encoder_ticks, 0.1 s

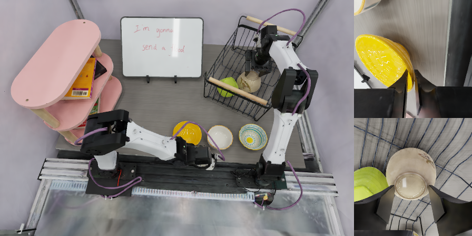R joints -1 127 113 -54 0 0, 490 -307 102, 36 0 -93, 0 -100 0, 62. L joints -86 100 52 -25 -28 24, 115 7 39, 48 -24 -84, -83 19 -53, 7. Camera -187 28 887, 46 2 -89, 6 -100 0
2041,3493,3334,1432,2048,2052,62,1073,3180,2641,1761,1725,2319,7

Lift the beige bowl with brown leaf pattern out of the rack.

2042,3492,3328,1436,2049,2054,21,1073,3186,2646,1751,1729,2312,32
